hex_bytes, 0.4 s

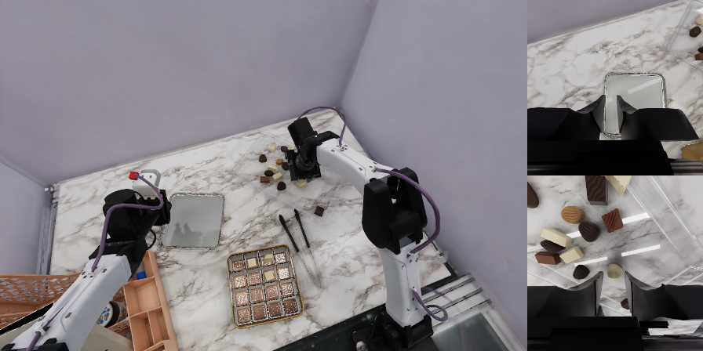R 126 726 436, -5 94 34, 99 0 14, 42. L -300 660 308, 1 53 85, 100 0 -1, 26. Camera 756, 0 85 52, 100 1 0

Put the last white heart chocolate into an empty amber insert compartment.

7F9801804800800800857800800800800800800B21
